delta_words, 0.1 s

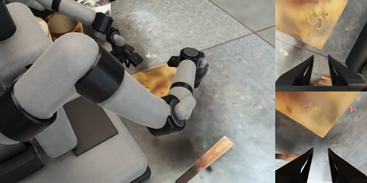R 215 812 643, 8 99 6, 54 -9 84, 41. L -64 815 734, 12 99 -11, -68 0 -73, 41. Camera 947, -1 80 60, 100 1 0

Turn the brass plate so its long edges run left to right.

R down 6 away 5 cw 1 tipright 1 open 1 L right 3 down 4 ccw 2 open 1
